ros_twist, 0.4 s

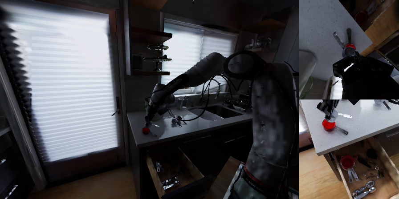R 627 179 106, 18 22 -96, -40 91 13, 3. Camera 36 606 525, 77 -58 -27, -60 -80 1

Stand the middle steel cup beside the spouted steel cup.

twist: {linear: {x: 0.001, y: -0.022, z: 0.001}, angular: {x: 0.00, y: 0.00, z: 0.00}}
gripper: {position: 0.000}
